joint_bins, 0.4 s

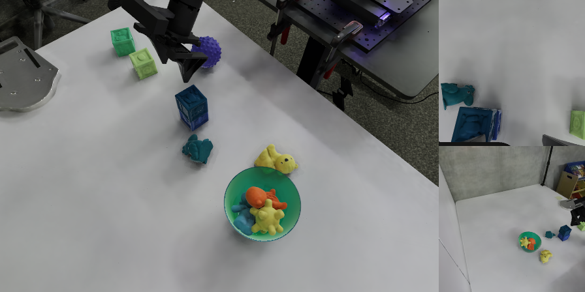R joints -17 137 105 -24 -11 -15, 540 -139 140, 59 2 -80, 4 -100 1, 74. Camera 756 258 627, -29 -34 -89, -75 66 -1

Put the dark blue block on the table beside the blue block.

138 122 116 130 130 131 255
